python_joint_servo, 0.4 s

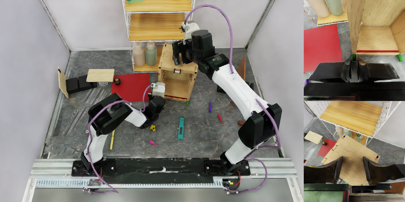R joints 25 94 91 -25 3 0, 436 -99 289, 82 35 -45, 40 -92 0, 70. L joints -51 118 49 44 -37 -15, 370 1 23, 93 -18 -33, -19 -98 0, 10. Camera -189 12 955, 50 2 -87, 0 -100 -3
right.servo_j([0.429, 1.637, 1.593, -0.443, 0.048, 0.001])
right.gripper.move(0.070)
left.servo_j([-0.889, 2.055, 0.847, 0.774, -0.653, -0.258])
left.gripper.move(0.010)

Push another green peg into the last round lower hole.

right.servo_j([0.427, 1.650, 1.598, -0.482, 0.038, 0.001])
left.servo_j([-0.889, 2.058, 0.849, 0.783, -0.652, -0.252])
left.gripper.move(0.025)
